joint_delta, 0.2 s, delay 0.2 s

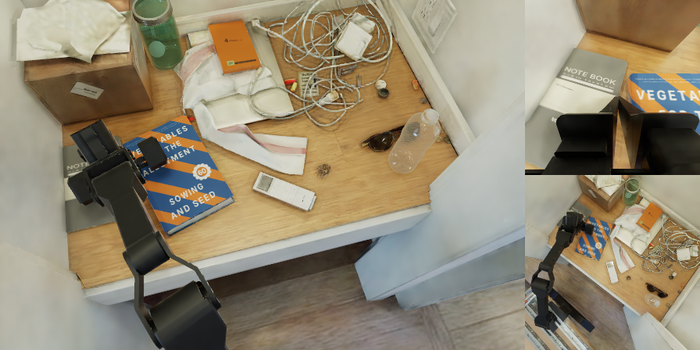R joints 24 141 109 -19 1 2, 564 249 35, 59 24 -77, 38 -93 -1, 0. Camera 148 7 775, 42 -7 -91, -17 -99 0

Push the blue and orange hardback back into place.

R478494454543488486500
